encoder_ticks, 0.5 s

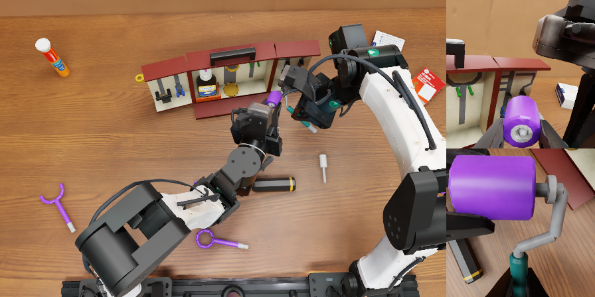R joints 7 106 90 -68 -25 -54, 364 -134 164, 6 43 -90, 90 -42 -14, 10. L joints -49 106 42 61 -25 -14, 367 -72 196, 91 -42 -6, -40 -89 22, 26. Camera 31 36 919, 32 -1 -95, -3 -100 0
2127,3259,3075,1274,1766,1428,10,1486,3250,2525,2744,1765,1894,26

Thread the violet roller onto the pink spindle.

2113,3263,3082,1292,1800,1426,0,1466,3212,2482,2749,1742,1890,0
